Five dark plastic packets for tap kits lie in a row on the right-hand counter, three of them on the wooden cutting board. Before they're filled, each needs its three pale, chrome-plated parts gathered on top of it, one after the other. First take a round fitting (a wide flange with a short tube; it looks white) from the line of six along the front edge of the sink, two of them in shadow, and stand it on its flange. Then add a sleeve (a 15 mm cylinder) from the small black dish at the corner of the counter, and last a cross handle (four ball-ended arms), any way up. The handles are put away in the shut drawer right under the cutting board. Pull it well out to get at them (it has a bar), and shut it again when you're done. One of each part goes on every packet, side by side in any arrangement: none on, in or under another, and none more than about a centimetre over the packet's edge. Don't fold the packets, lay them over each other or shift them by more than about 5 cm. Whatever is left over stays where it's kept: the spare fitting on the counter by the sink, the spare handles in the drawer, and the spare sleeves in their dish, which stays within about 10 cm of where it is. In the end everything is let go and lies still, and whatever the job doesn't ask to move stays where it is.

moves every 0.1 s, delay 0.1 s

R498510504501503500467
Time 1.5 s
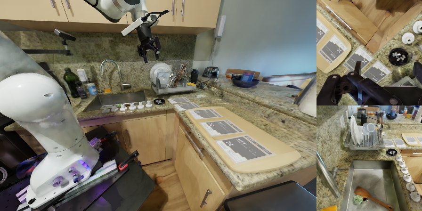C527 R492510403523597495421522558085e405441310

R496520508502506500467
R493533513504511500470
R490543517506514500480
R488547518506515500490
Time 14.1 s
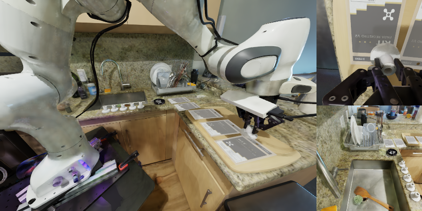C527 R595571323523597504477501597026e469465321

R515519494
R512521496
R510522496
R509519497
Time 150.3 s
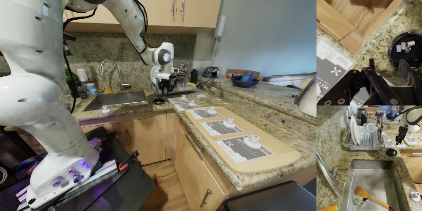C527 R514572428497600501420497559044e447455344

R482501516498490497500
R491501510498493497500
R494502508499494497500
R496503508499495497500
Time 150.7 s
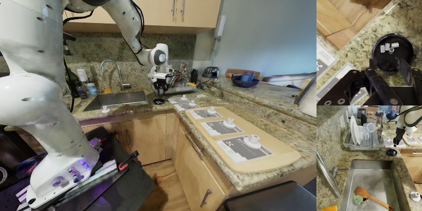C527 R506573434498600501413498550044e445455346

R497504508499495497500
R497504508499495498500
R498504507499496498500
R500505507499496498500
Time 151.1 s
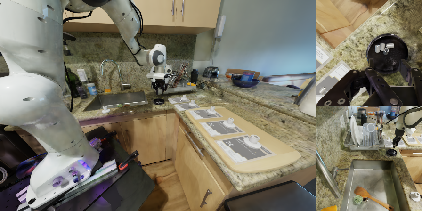C527 R503573436498600501411498546044e445455346

R500506508499497498500
R500507509499497498500
R502506508499497497500
R504504506499498497500
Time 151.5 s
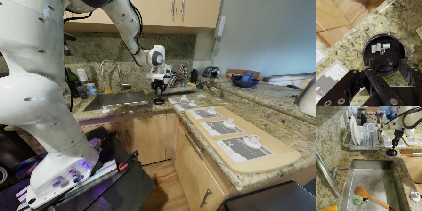C527 R501574437498600501410498544044e445455347

R505503504
R506502503
R506502503
R506502503
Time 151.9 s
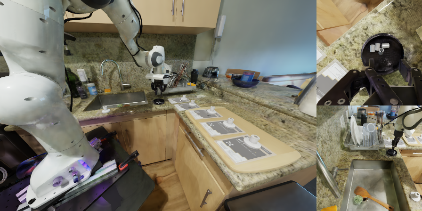C527 R501575438498600500409498542044e445455347

R505501503
R505501503
R504500503
R504500503
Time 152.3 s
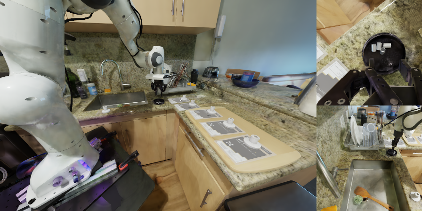C527 R502575438500600500409500541044e445455348

R503500502
R501500501
hold
hold
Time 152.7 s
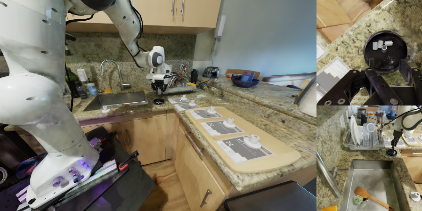C527 R502575439500600500409500542044e445456348

hold
hold
R498507500500494501475
R496515501500488501475
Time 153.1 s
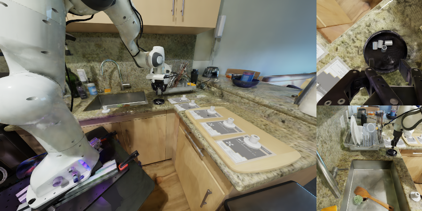C527 R502576439500600500409500542042e446456349

R496522501500489501479
R497525502500491501489
R498520502501494500500
R499516502501496500500
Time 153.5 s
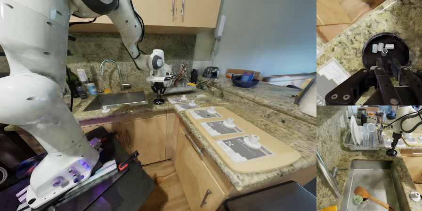C527 R502581439500600498407500536019e447458350

R500513501502496500500
R500508500502497500500
R500509500501497500500
R500509499501497500500
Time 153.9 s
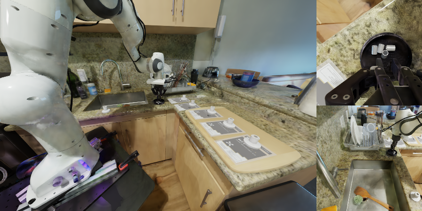C527 R501585439500600499406500535019e449459351

R500508499
R500508500
R500508500
R500509500
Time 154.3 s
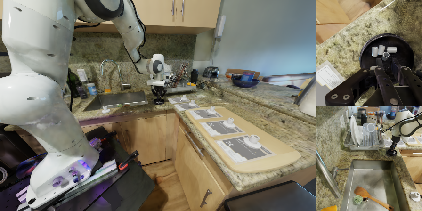C527 R501587439499600498406500535019e450460352

R500509500
R500507499
R500504499
R500502499
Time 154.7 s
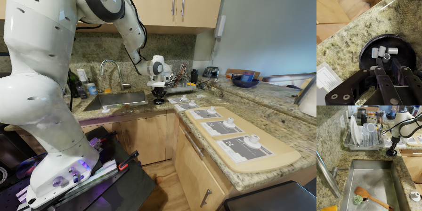C527 R501589439499600498406500534019e450461353

hold
hold
hold
R499501498501498500480
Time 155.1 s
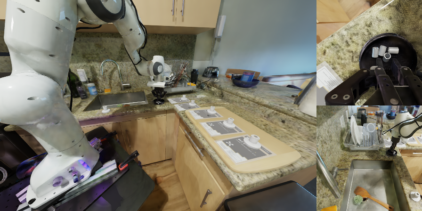C527 R502589439500600499406500534019e451461353

R499500498500499500480
R499499498500500500484
R499499498500500500491
R499499498500500500491
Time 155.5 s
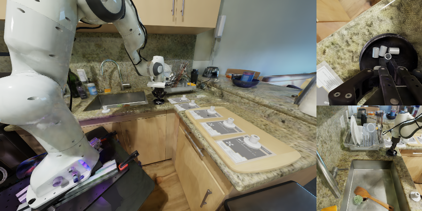C527 R502590439500600500406500533009e450461353

R499499498500500500491
R499499498
R499499498
R499499498
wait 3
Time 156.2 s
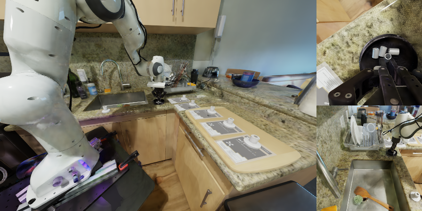C527 R502590439500600499406500533009e450461352

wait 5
R500490501
R500482501
R501464500500503501491
R501450497500505501491
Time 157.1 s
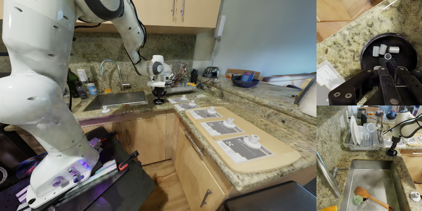C527 R502587439501600500406501533009e449460352

R509449486499506501491
R518453477499506501491
R526470467499506502491
R530485462499506502491
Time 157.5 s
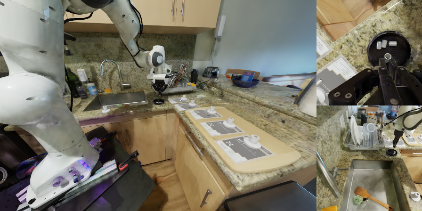C527 R505573436502600501408502538009e445455347

R530497460499505503491
R528502460499505503491
R527503462499505503491
R526501464499505502491
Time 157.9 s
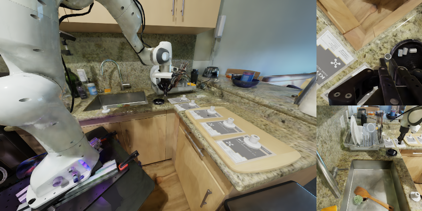C527 R516571425502600500410501543009e445453343

R526500464500505502491
R527499464500505502491
R527499464500504502491
R528500464500504502491
